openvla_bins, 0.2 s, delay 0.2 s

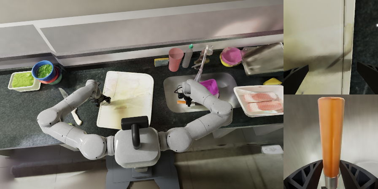R 387 63 1364, 19 46 87, 6 -89 46, 26. L -303 64 1316, 10 40 91, -99 -1 12, 89. Camera 1219, -2 -47 -88

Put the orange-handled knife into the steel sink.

129 138 148 129 128 131 0 128 128 129 128 128 128 255
